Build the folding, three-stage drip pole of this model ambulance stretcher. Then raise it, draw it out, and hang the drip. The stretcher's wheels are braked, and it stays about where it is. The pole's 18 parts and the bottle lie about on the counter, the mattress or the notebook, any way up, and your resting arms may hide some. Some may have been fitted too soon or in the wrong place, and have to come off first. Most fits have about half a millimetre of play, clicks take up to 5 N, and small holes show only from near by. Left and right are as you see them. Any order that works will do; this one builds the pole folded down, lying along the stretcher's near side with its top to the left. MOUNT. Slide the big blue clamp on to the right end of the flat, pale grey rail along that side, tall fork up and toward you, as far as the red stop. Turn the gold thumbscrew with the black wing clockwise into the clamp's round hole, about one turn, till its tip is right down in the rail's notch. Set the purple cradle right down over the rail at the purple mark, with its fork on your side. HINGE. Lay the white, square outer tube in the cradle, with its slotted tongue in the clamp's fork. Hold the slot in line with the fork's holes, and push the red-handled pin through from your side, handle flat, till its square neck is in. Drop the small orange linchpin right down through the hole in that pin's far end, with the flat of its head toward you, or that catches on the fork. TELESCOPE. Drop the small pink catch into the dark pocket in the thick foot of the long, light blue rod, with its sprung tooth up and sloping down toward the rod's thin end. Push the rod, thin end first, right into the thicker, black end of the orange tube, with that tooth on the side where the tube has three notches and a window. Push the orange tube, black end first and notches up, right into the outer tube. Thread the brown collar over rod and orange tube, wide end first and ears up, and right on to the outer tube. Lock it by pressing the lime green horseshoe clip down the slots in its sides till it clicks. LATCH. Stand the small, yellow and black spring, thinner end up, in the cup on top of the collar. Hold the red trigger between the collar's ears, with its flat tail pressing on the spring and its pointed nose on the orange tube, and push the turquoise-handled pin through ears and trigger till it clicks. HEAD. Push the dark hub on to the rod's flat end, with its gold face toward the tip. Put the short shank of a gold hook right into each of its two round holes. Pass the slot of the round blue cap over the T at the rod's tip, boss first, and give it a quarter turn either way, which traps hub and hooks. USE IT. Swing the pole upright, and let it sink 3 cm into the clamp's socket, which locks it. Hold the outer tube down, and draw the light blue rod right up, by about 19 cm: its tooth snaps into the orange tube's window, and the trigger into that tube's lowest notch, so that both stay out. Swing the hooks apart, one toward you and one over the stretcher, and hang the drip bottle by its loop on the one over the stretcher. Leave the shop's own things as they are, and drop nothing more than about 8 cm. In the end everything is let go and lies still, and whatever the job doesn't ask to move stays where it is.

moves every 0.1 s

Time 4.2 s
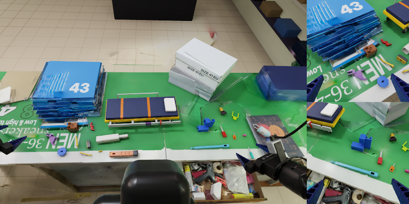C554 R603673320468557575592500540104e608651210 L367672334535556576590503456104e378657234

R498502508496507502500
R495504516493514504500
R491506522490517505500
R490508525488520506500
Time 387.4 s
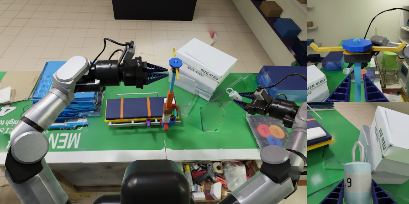C554 R609672387433537565559473576040e610647294 L518609362600496508508503400020e421619297

R448457511504491515490
R444455510504490516490
R443457509504490517490
R443456507504490517490
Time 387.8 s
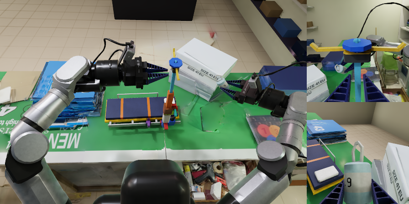C554 R585653392418514555553483583040e606644298 L518609362600496508508503400020e421619297

R442457505504490517490
R441456503504490517490
R441457500504489517490
R441457499504489517490
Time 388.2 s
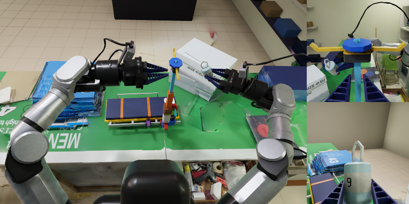C554 R561635393410490543544490589040e603642300 L518609362600496508508503400020e421619297

R440459497504489517490
R441459494504489517490
R442461492504489517490
R445462492504490517490
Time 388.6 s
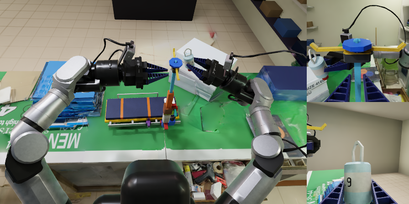C554 R538618391411466529533494594040e598642304 L518609362600496508508503400020e421619297

R453469492503491514490
R461476492502493511490
R474482492501495508490
R481488491501496506490
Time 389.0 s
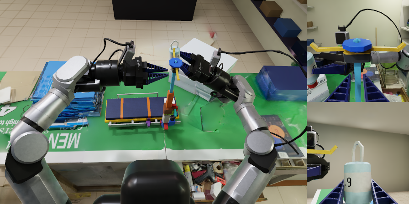C554 R524610388414453520525495597040e594642308 L518609362600496508508503400020e421619297

R492493495501499503490
R497498498
hold
hold
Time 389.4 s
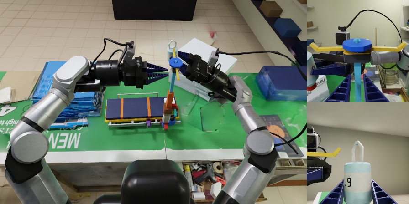C554 R522609387415451519524495597040e595642307 L518609362600496508508503400020e421619297

R501498500
R501498500
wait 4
R499500494499499504490
R498501489498498507490
R497504488498498508490
R497503489498499505490
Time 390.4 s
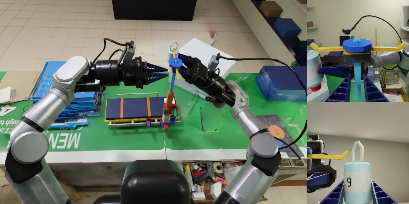C554 R522609383420444519523499597040e598643305 L518609362600496508508503400020e421619297

R498502490
R499500490500499501490
R499500494
R499501495
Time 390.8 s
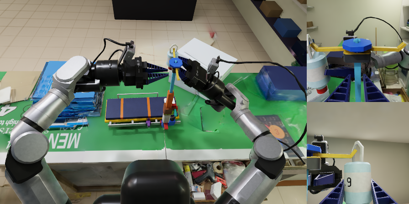C554 R521609380420443518522500597040e600643303 L518609362600496508508503400020e421619297

R500500494
R500501493
R500501493
R500501495
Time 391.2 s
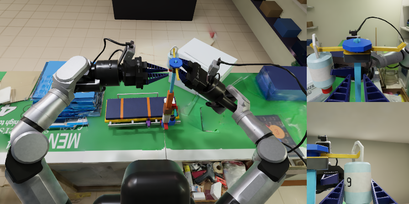C554 R522609378420443518522500597040e602643301 L518609362600496508508503400020e421619297

R499501496
R499502496
R500503496
R500503496
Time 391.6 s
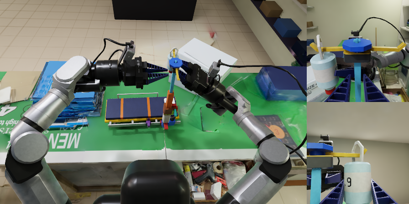C554 R521609376420443518522500597040e603643300 L518609362600496508508503400020e421619297

R500503497
R500503498
R500504499
R499505500
